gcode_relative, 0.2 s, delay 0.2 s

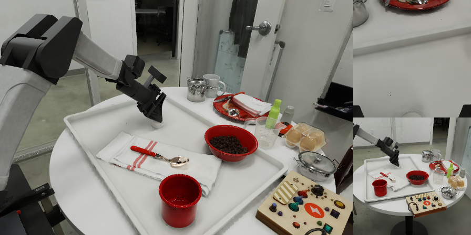R 542 166 40, 73 -25 -64, -34 -94 -1, 37. Camera 83 -366 449, 63 59 -50, 70 -71 4

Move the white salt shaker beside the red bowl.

G91 G1 X0.6 Y-0.6 Z0.0 A0.0 B0.0 C0.0 S24.9
